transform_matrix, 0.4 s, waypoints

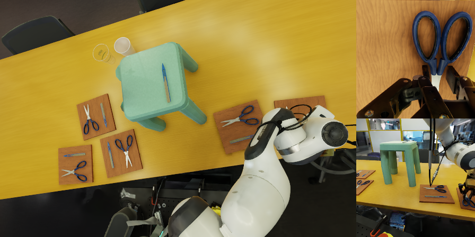R 525 -489 26, 12 0 -99, -10 99 -1, 26. Camera 452 -196 965, 11 22 -97, 3 -98 -22
matrix: -0.988 -0.100 0.120 0.525 -0.101 0.995 0.004 -0.489 -0.119 -0.008 -0.993 0.026; gripper: 0.026

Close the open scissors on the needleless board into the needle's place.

matrix: -0.988 -0.091 0.126 0.526 -0.090 0.996 0.008 -0.491 -0.126 -0.004 -0.992 0.027; gripper: 0.000
